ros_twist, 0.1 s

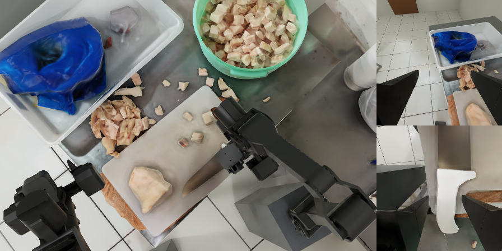R 228 -179 87, -4 0 -100, 99 12 -4, 54. L 356 237 340, 76 2 -65, 3 -100 0, 86. Camera 180 15 1226, 15 -8 -99, -48 -88 0

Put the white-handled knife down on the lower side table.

right_twist: {linear: {x: -0.001, y: -0.002, z: 0.006}, angular: {x: 0.00, y: 0.00, z: 0.00}}
right_gripper: {position: 0.018}
left_twist: {linear: {x: 0.000, y: 0.000, z: 0.000}, angular: {x: 0.00, y: 0.00, z: 0.00}}
left_gripper: {position: 0.086}
